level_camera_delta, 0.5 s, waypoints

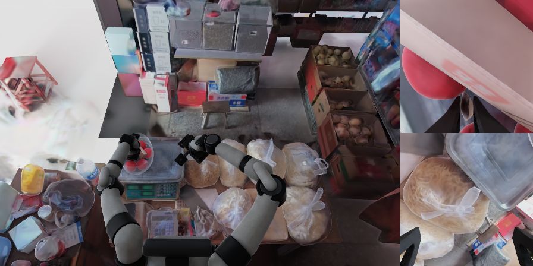R -23 1016 590, -18 97 18, -74 -25 63, 89. L -361 1209 671, -14 97 18, 97 17 -18, 12. Camera 1345, 1 82 57, 100 -2 0

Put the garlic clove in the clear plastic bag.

R500500500500500500501 L501500500500500500515
